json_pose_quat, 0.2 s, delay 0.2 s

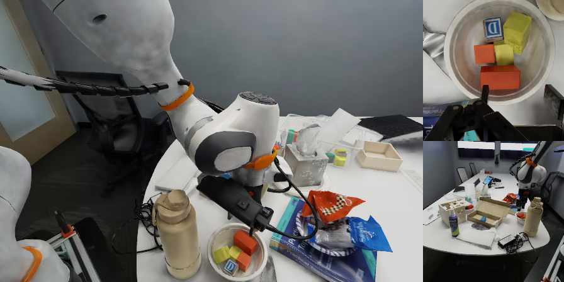R 399 -138 113, -5 2 -100, -4 100 2, 67. Camera 113 -340 587, 58 62 -53, 72 -70 -3
{"arm": {"position": [0.399, -0.138, 0.113], "rotation": [0.025, 0.021, -0.999, -0.009], "gripper": 0.067}}

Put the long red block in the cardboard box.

{"arm": {"position": [0.395, -0.151, 0.103], "rotation": [0.020, 0.044, -0.999, 0.002], "gripper": 0.066}}
